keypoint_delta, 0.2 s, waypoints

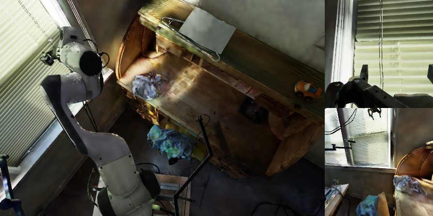R -427 735 503, -65 53 55, -65 0 -76, 88. Camera 1666, 0 95 32, 100 0 0

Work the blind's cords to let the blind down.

done
